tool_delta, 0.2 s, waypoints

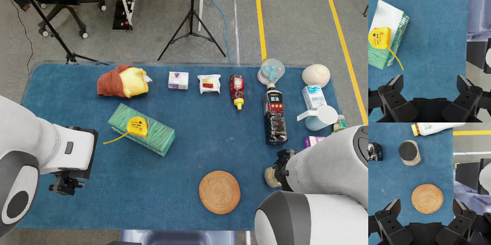R 239 556 45, 5 100 -3, -8 -3 -100, 85. L -245 539 94, 1 100 0, -6 1 -100, 85. Camera 857, 1 93 36, 100 -1 0

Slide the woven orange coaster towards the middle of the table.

R484503546494516515500
